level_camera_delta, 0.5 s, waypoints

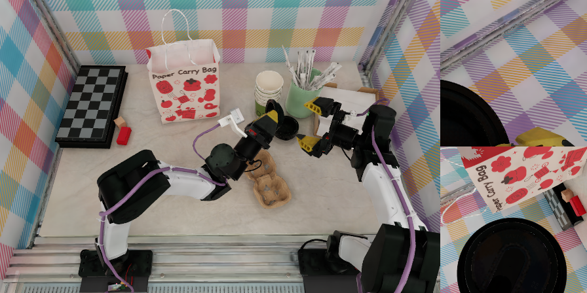R 214 697 487, -80 20 57, -6 91 -40, 93. L 126 661 485, 60 -32 73, 17 -84 -51, 0. Camera 949, -1 86 51, 100 1 0

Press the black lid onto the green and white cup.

R472502512500501499500 L500499500500501501499
